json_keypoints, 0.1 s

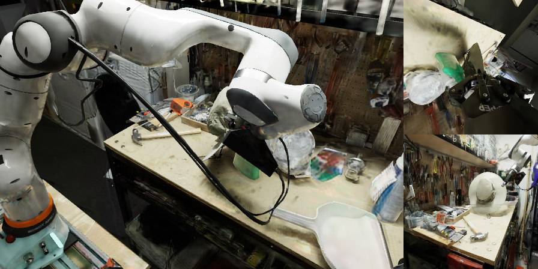R 460 -367 232, 35 66 -66, -34 75 57, 8. Camera -127 -695 693, 65 49 -58, 60 -80 0
{"arm": {"points": [417.9, -446.5, 310.8, 464.8, -377.4, 223.4, 455.0, -356.1, 239.7]}}

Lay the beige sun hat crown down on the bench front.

{"arm": {"points": [412.6, -435.4, 324.6, 456.4, -363.6, 238.4, 449.4, -348.3, 250.0]}}
